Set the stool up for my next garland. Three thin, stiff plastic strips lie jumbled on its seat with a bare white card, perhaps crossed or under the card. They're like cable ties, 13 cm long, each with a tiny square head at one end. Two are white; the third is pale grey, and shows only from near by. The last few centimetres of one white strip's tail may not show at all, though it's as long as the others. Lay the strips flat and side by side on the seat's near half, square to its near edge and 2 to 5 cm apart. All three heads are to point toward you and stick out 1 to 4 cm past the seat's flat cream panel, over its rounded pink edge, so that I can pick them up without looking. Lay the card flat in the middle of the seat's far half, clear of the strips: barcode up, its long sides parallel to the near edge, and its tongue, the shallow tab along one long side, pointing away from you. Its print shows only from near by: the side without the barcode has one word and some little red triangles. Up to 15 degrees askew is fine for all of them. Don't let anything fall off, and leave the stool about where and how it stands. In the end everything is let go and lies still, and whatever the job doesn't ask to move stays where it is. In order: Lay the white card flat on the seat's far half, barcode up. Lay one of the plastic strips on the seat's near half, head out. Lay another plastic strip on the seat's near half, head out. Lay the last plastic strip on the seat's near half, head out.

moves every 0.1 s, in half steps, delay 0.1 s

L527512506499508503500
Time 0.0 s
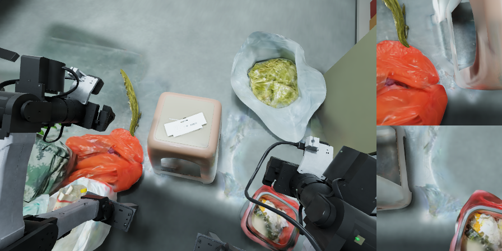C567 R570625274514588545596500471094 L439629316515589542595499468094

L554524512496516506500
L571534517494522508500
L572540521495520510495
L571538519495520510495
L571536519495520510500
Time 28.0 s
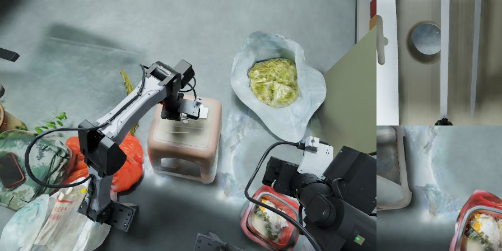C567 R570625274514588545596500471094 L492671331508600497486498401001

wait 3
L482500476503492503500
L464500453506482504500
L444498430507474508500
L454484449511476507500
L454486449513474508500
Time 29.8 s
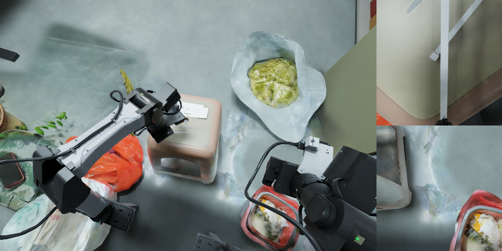C567 R570625274514588545596500471094 L479671313504600505566501425001

L490500495501366496500
L490514495501404497500
L490526495504440501500
L487532492503468503500
L486522490504482505500
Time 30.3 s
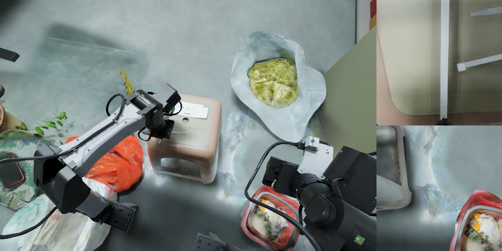C567 R570625274514588545596500471094 L480674313504600506597497475001

L487516492504490505500
L487516494504494505500
L487518494504496505500
L487520494504496505500
L487522492504496505500
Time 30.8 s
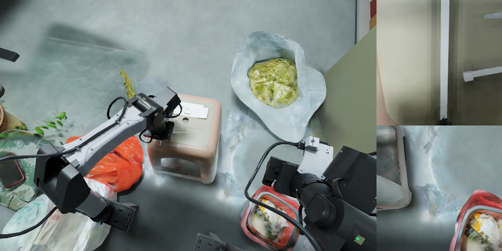C567 R570625274514588545596500471094 L480677313504600506598497479001

L487520492504496505500
L487514492504496505500
L487508494504496505500
L487504494504496505500
L487504494504496505500
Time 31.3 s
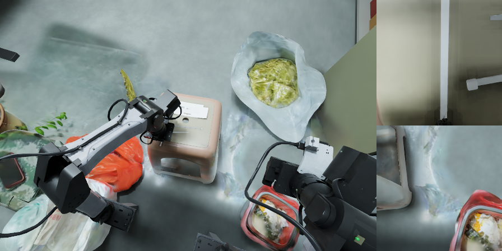C567 R570625274514588545596500471094 L479680313504600506598497479001

L487504494504496505500
L487504494504496505500
L488502495504496505500
L492502496502498506500
L495502497
hold
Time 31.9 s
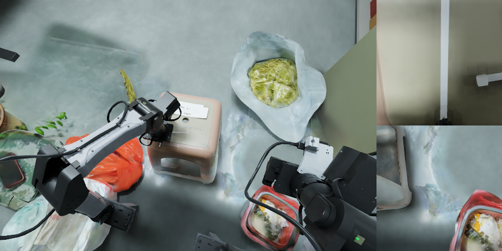C567 R570625274514588545596500471094 L478680312502600507598499480001

hold
hold
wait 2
L500500500500500500514
L500500500500500500514
L500500500500500500508
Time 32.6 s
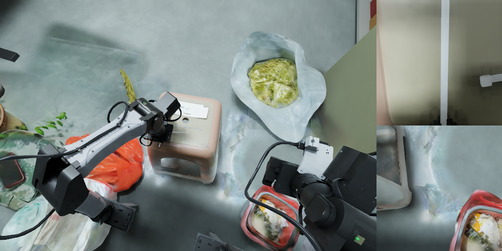C567 R570625274514588545596500471094 L478680312501600508598500481010

hold
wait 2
L500480500
L500462500
L506442506
L514422519508500493500
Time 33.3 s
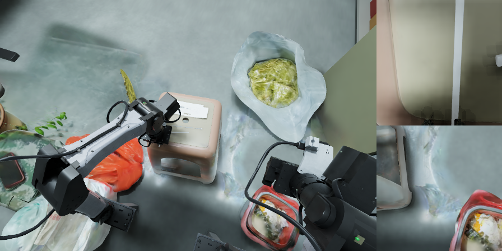C567 R570625274514588545596500471094 L476679310498600504598502481014

L545436528507510489509
L570456534502520487509
L582480535498526488500
L562502524493524492500
L554506516491522492500
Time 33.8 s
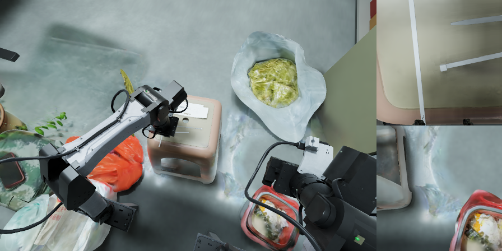C567 R570625274514588545596500471094 L484669315502600507597500474022

L551498515493522492500
L554498516494520489500
L550502513493520492500
L543502511493516492500
L539504511493514492500
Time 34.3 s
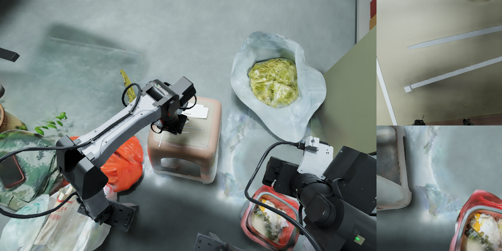C567 R570625274514588545596500471094 L491669317504600503594497465022

L537502509496514493500
L537502511496514493500
L537504509496514493500
L532504509496512493500
L525506507498554494500
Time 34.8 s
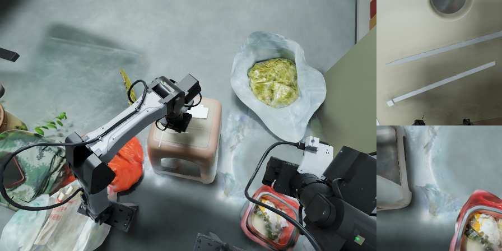C567 R570625274514588545596500471094 L495669318506600502592495460022

L521504506503596495500
L521506506507630496500
L519506507507646496500
L518506505509654495500
L518506505509658495500
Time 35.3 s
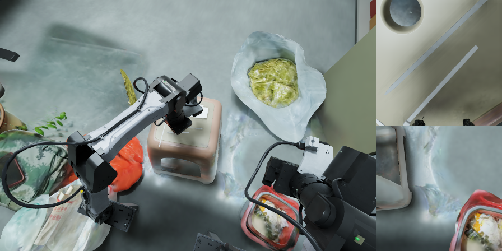C567 R570625274514588545596500471094 L495668318506600501554497416022

L518506503505616496500
L518506503501574496500
L518506503498540494500
L518506505498522494500
L518506505496514495500
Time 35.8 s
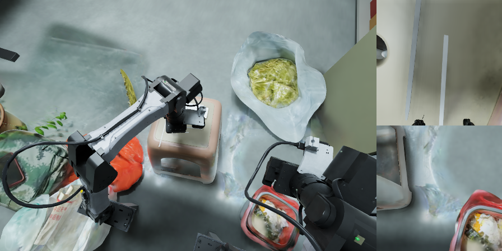C567 R570625274514588545596500471094 L495668318506600500502500400022

L518506503496510495500
L516506503496506495500
L511502501
L506500500
hold
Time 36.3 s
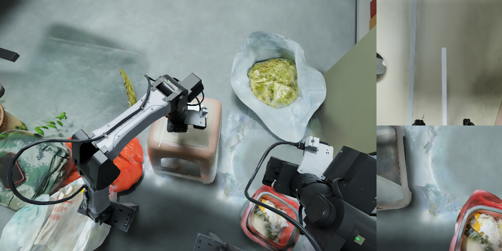C567 R570625274514588545596500471094 L497669319508600498497498400022

hold
hold
hold
L495516497500496500500
L494532494500492500500
L490544488499492503500
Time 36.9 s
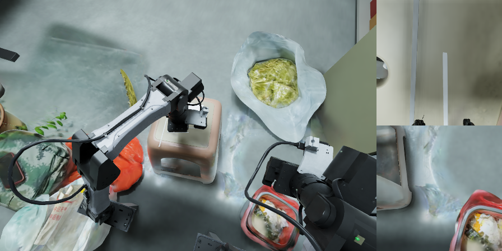C567 R570625274514588545596500471094 L498670319509600498496499400022

L487538485499494503500
L491526490
L491518490
L491510492
L491508492
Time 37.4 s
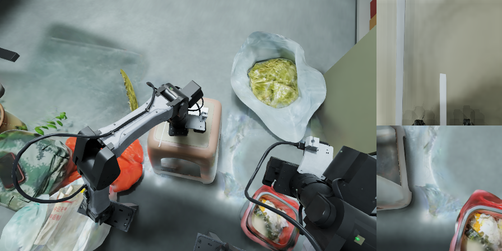C567 R570625274514588545596500471094 L497679318508600497497497400022

L491504492
L491506492
L491514492
L491520492
L491520492499496503495
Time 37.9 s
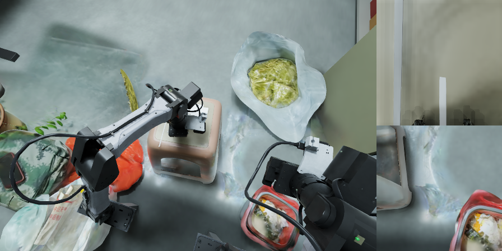C567 R570625274514588545596500471094 L497680318510600498498499400022

L489520491499496504495
L491520490497496505492
L488520489497496503492
L489520487495496504494
L489520485495496504495
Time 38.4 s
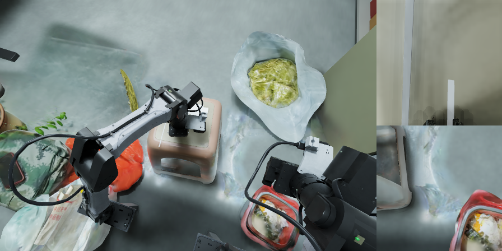C567 R570625274514588545596500471094 L498680319510599501498501400011

L488520487496496506495
L488520487494496506495
L487520485494498506500
L489520485494498506500
L489520485494498506500
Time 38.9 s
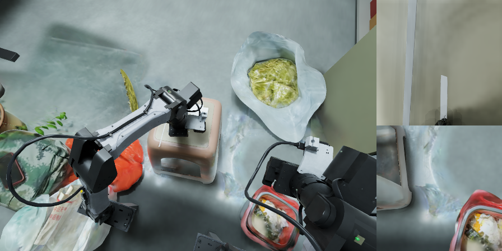C567 R570625274514588545596500471094 L498680320511599501499502400001

L489496485494498506506
L487474485494498506500
L492450488495498504500
L506426506
L516438516506500494500
L515462514506500494500
